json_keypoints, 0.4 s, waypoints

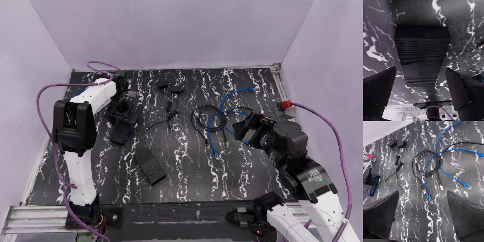R 228 -235 249, 91 12 -39, -5 -91 -40, 86. L 377 241 35, 1 0 -100, -31 -95 0, 86. Camera -117 -14 843, 53 -1 -84, -2 -100 0
{"right": {"points": [118.1, -249.5, 295.8, 230.4, -186.6, 270.5, 225.1, -283.8, 228.0]}, "left": {"points": [375.8, 240.9, 155.3, 360.2, 190.2, 35.3, 393.0, 291.1, 35.3]}}

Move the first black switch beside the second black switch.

{"right": {"points": [118.1, -249.5, 295.9, 230.5, -186.6, 270.8, 225.2, -283.8, 228.3]}, "left": {"points": [374.1, 242.1, 141.1, 354.3, 192.7, 21.2, 388.9, 292.8, 21.0]}}
